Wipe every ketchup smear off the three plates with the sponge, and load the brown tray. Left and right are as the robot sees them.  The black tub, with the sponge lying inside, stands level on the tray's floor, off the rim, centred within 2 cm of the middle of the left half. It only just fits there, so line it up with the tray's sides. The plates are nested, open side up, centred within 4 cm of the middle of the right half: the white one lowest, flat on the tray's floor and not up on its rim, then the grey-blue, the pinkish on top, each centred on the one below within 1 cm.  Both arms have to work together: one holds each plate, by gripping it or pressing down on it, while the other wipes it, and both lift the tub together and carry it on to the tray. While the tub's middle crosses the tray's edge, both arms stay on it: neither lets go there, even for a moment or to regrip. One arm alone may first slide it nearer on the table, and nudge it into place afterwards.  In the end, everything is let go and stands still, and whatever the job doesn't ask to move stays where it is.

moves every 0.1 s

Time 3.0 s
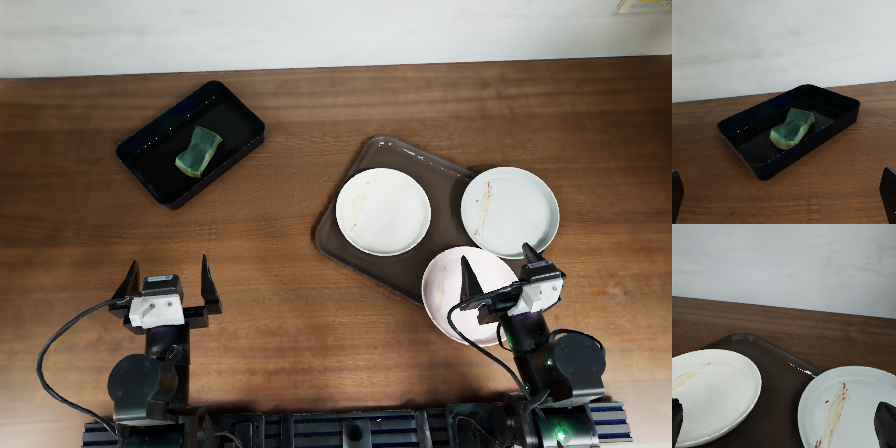C569 R560655302480511597598497521095 L437650295483510598598513515095

R499502503496500500500 L499503508497501500500
R498504505493499501500 L498505516494503500500
R496504512485499501489 L496513535486506500500
R493497517481498502489 L497515550481511500500
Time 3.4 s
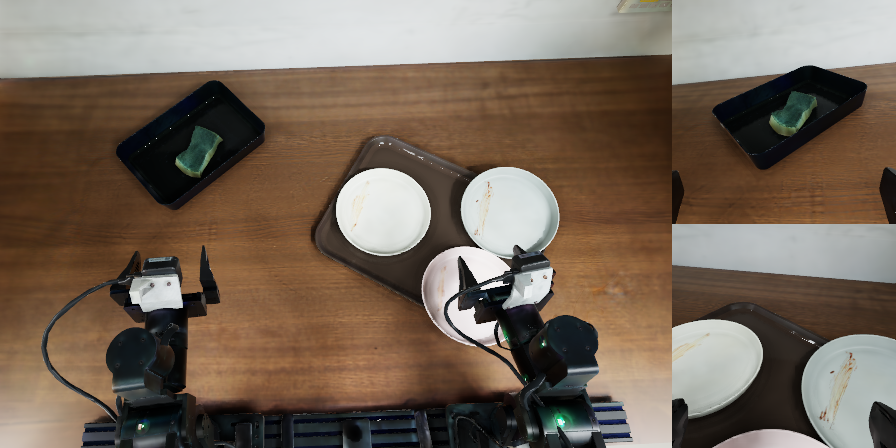C569 R560662303480525595598499521090 L435655299483518597598513515095

R491494522477498503486 L498513564477515500493
R491495525476498505491 L499506572479517500493
R490498526474498505487 L499501577481518500493
R488498526474497506490 L498500578482518500500
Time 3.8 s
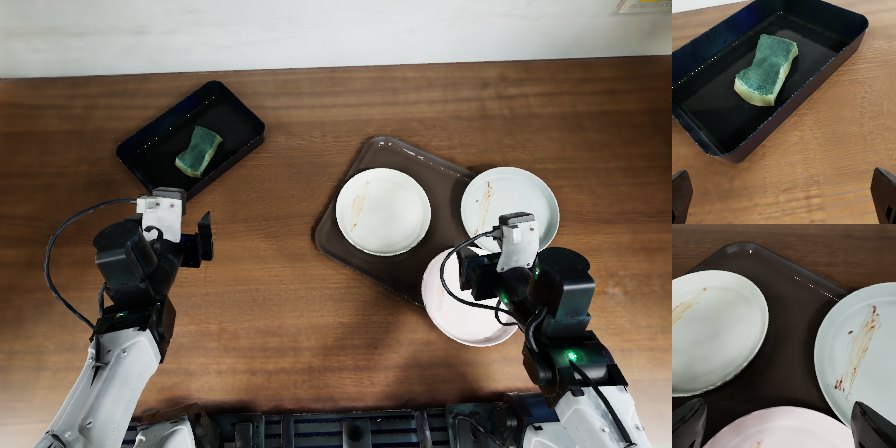C569 R557668309478561576597509521070 L432667323498557582599510496086

R488497528474497506486 L496502578482518500494
R487496529475498506490 L495502580482518500500
R487497531475498506487 L494502581483517501495
R487498531474498506491 L493503581484517501500
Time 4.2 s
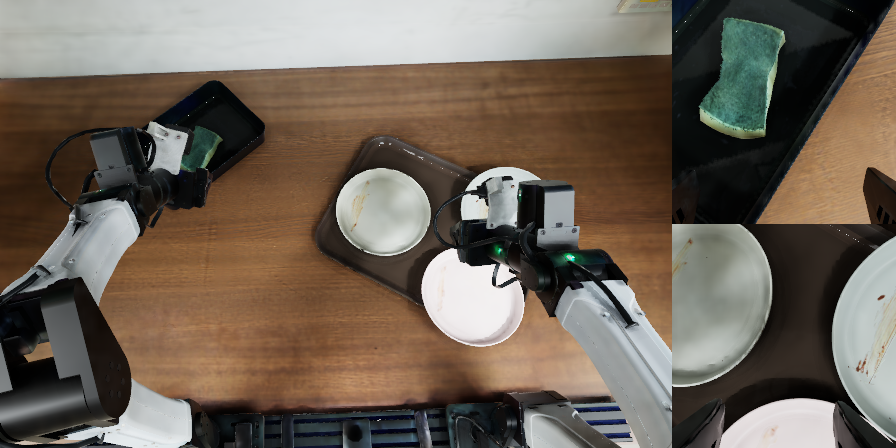C569 R555672316475585546597519517052 L429675347511580558598501480079

R487499531474498507487 L494506571490514501500
R487500532475498507490 L495510562496511501500
R487502532475499506487 L499509543500508500500
R486503533475498506491 L502506531503506500500
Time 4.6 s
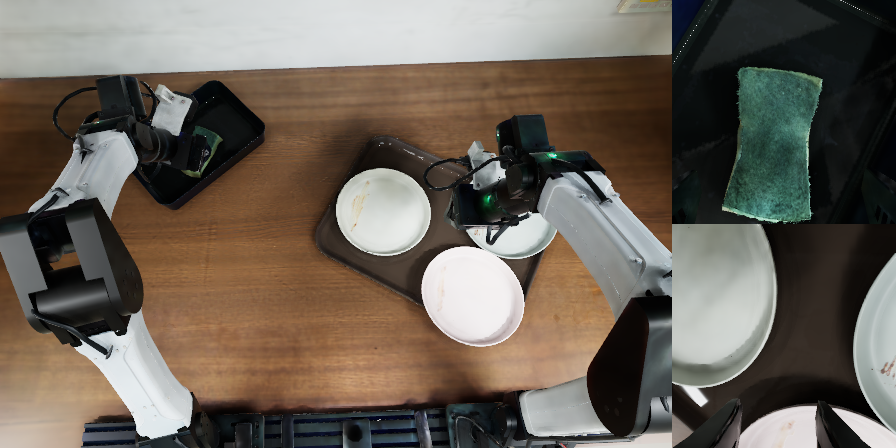C569 R552676322472595515596527511037 L426682362515586548596499473078

R487508534482499505493 L505499519504505499500
R487513535490499505500 L506493514504504499500
R489513526496500504500 L506491512505504499500
R490510520499500503500 L506491512505504499500
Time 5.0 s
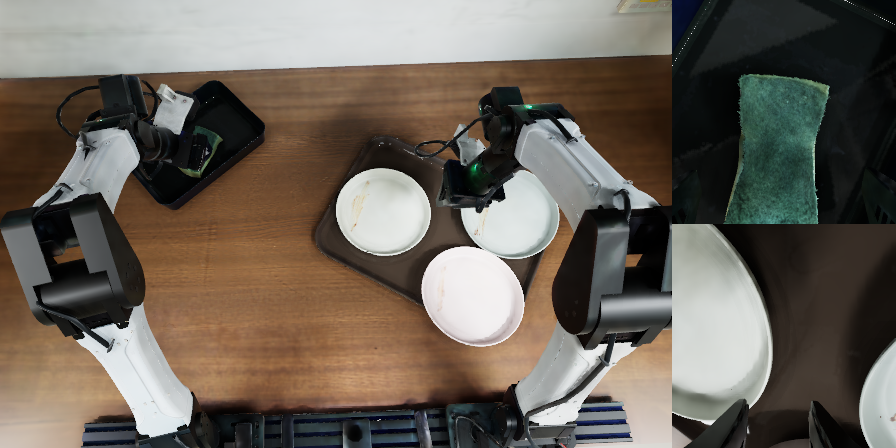C569 R550682331470595496595530506031 L425683364515587548596499471078

R491503513 L506492511504503499500
R492497510501500503500 L506492511504503499500
R493495508502500503500 L505493509504503500500
R494495507502500503500 L504496506503502500500
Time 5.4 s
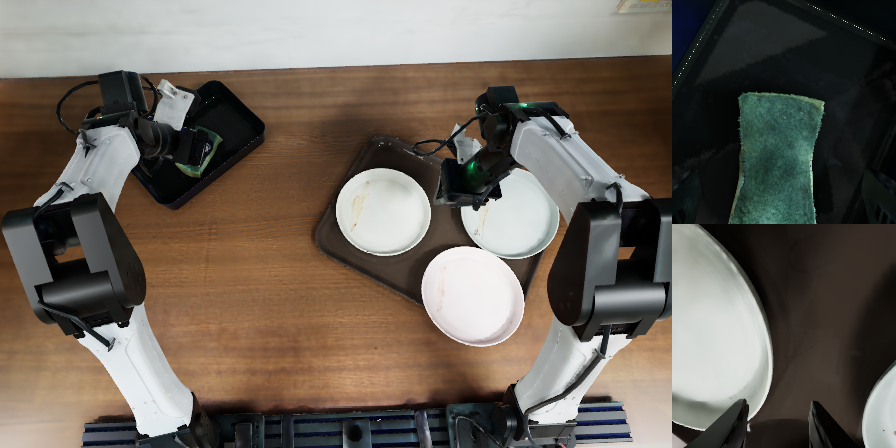C569 R549683332469595496595531506031 L426682366517585550595499469078

R494496506 L503498503
R494496506 L501499502
R495497505
R496498503
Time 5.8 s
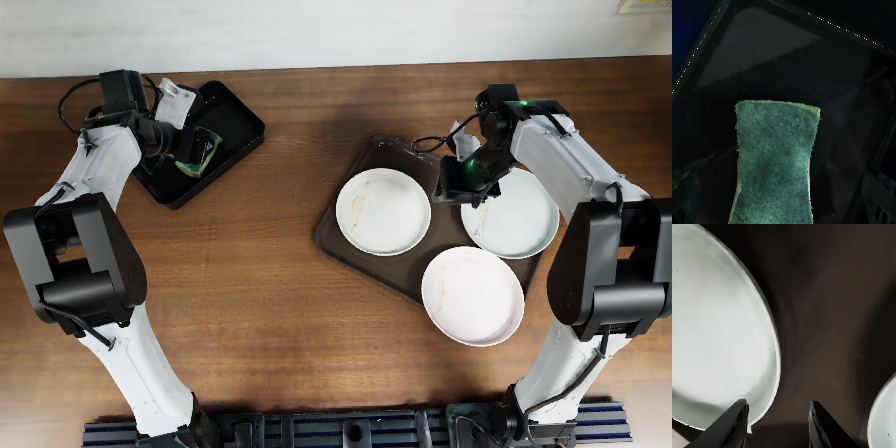C569 R548682333468595497594532506031 L427681367517585550595499468078

R498499502
hold
hold
hold
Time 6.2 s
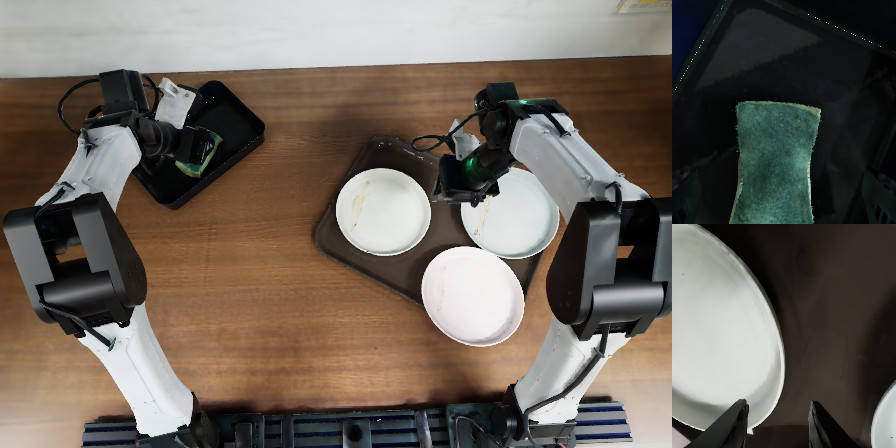C569 R548682334467594497594533506031 L427681367517584551595500468078

hold
R499505500 L499503500
R497509500 L499507501499501500500
R494517500 L499515501
R493524496 L498521501499502500500
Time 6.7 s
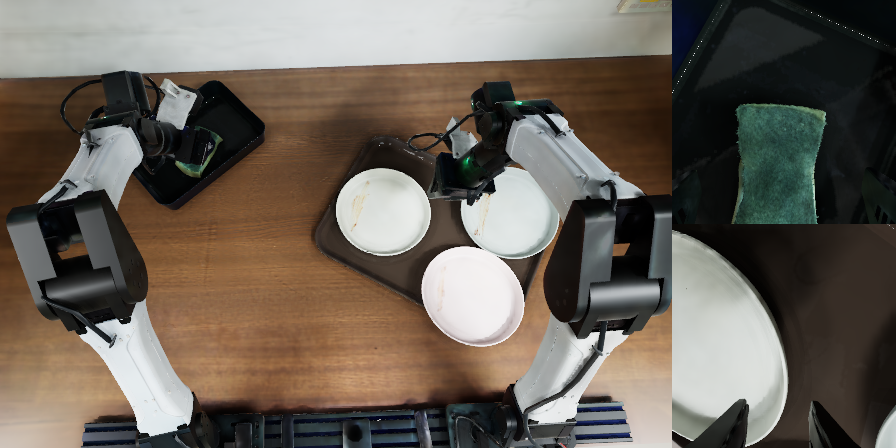C569 R546684337467594500594533508031 L427684368517584551595500468078

R493528492496500499500 L498524500
R494530488495501499500 L499526498
R496524489496501499500 L499527494
R498519489496501499500 L500529490496501499500
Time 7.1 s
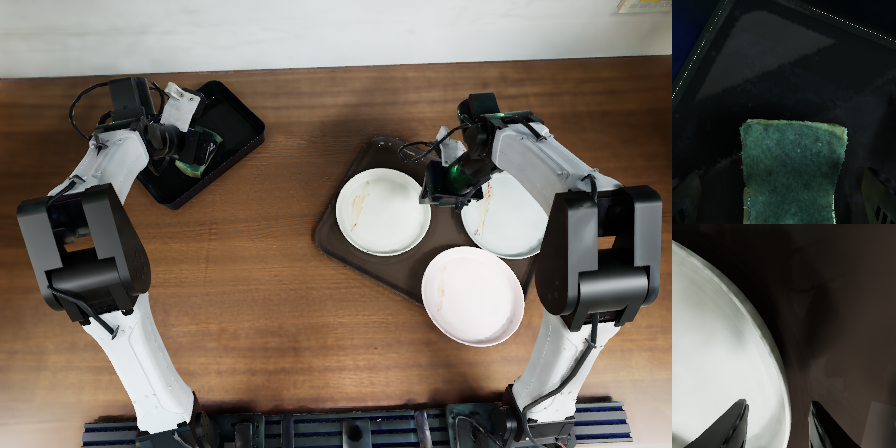C569 R544691336467594499594533507031 L426688371517583553594502467078

R500512491497500499500 L501527487495500498500
R501510491497500499500 L501523487495500498500
R502508491497500499500 L500518488496500499500
R502508491497500499500 L500514488496500499500
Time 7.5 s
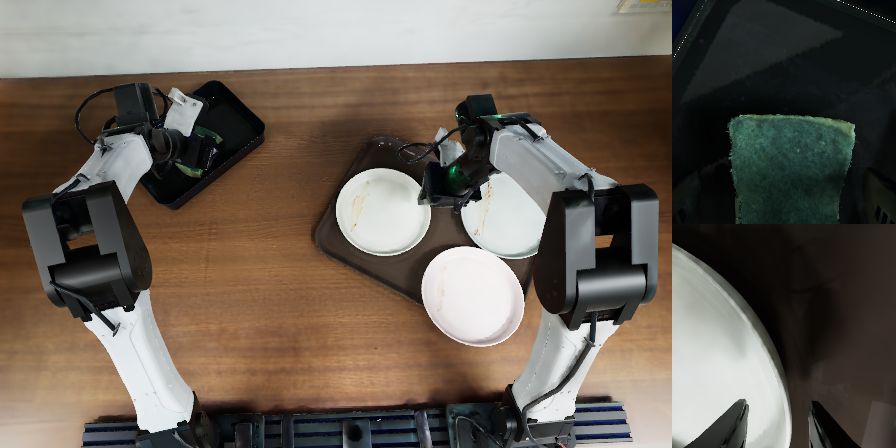C569 R543692336467594499594533507031 L426692371517583553594502466078

R502508491 L500514488496500499500
R502508491 L500514488496500499500
R502506493 L500514488496500499500
R502504496 L500510490497500499500
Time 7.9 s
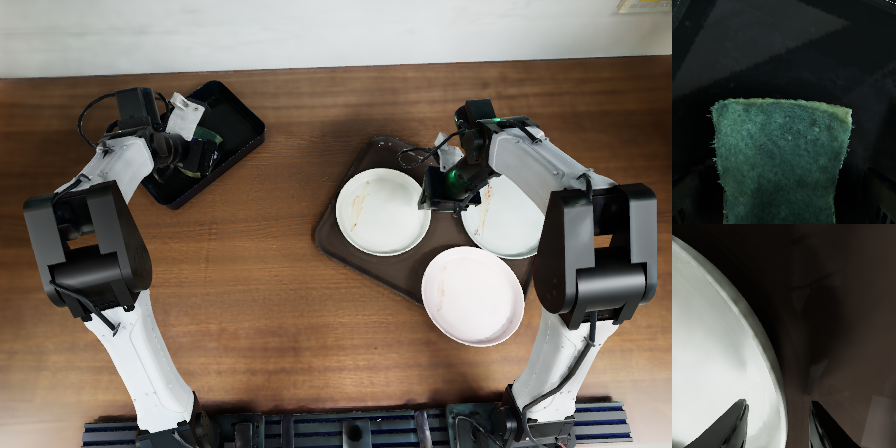C569 R543693334467594496594533506031 L427694369518584551594501466078

R501502498 L499505494
L499505494
L499504495
L500503496
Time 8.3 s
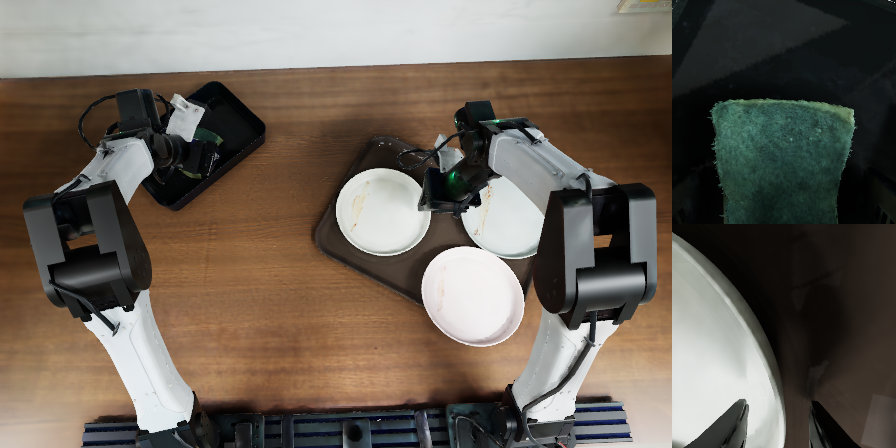C569 R544694334467594496594533506031 L427694369519584551594500466078

L500503496
L499503496
L499503496
L500503497
L500503497
L499503498
L499502498
L499502499
L499502499
L499502500
L499502499
L499502499
L499502499
L499502499
hold
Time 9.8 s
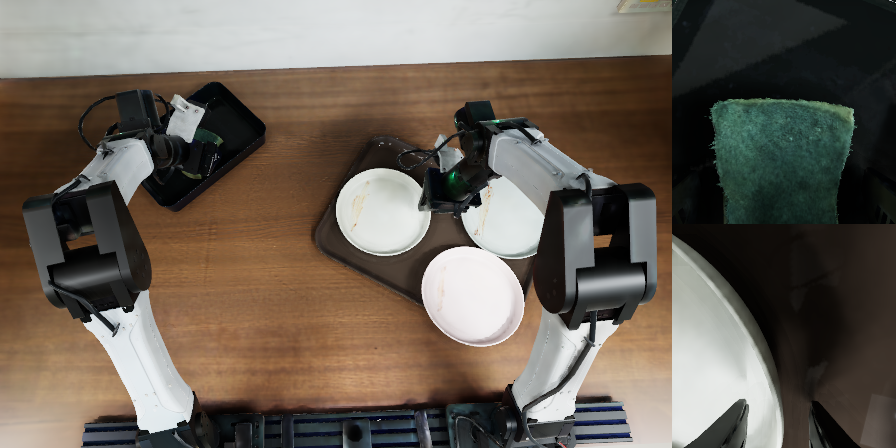C569 R544694334468595496594533506031 L427694368519584551594500466078

R500499500500500500469 L500501500499500500460
R500499500500500500469 L500501500499500500460
R500499501500500500491 L499501501500499500460
L496502502500498502460
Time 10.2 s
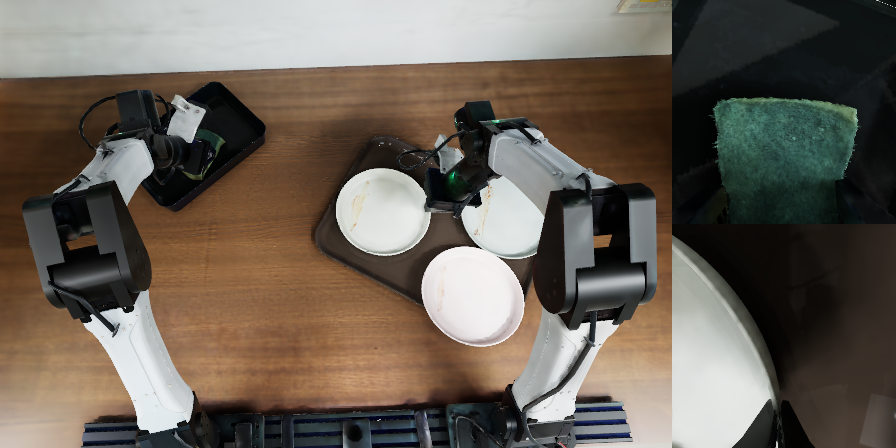C569 R544694334468595496594532506003 L428694368521584551593498465045

L497502500499498501460
L497502500499498501460
R500499501 L496502500
R500500501 L496502501
R500501501 L497493500
R500502500 L497483501
R500502500 L499465501
